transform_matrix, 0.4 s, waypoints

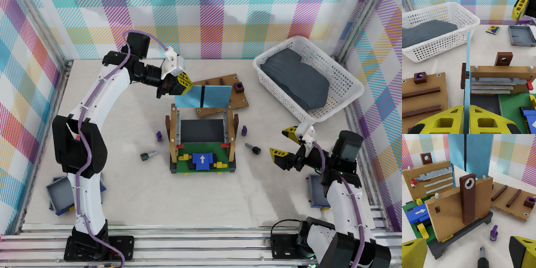R 259 -228 190, 59 78 -21, 80 -60 0, 68. L 421 35 254, 1 -90 -43, -100 -1 0, 4. Camera -159 -6 967, 50 1 -87, -1 -100 -1
right matrix: 0.122 0.801 0.587 0.259 0.170 -0.599 0.782 -0.228 0.978 0.004 -0.209 0.190; gripper: 0.068
left matrix: 0.004 -1.000 0.014 0.421 -0.427 -0.014 -0.904 0.035 0.904 -0.002 -0.427 0.254; gripper: 0.004

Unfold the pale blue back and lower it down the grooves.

right matrix: 0.119 0.801 0.587 0.259 0.171 -0.599 0.782 -0.228 0.978 0.008 -0.208 0.190; gripper: 0.069
left matrix: 0.005 -1.000 0.000 0.421 -0.386 -0.002 -0.922 0.037 0.922 0.004 -0.386 0.253; gripper: 0.000
